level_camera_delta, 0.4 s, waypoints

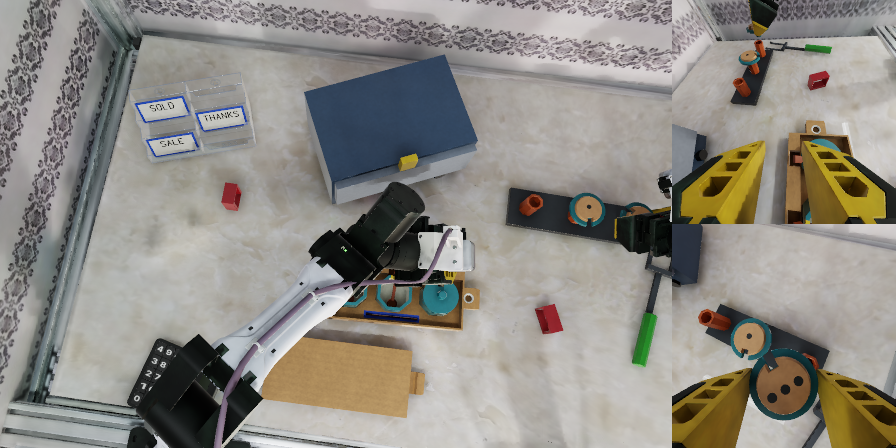R 497 844 218, -22 84 49, 96 12 23, 59. L 178 823 153, 81 59 2, -3 8 -100, 33. Camera 946, 0 97 24, 100 0 0

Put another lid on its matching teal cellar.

R445460493492512543459 L510438523511505444501
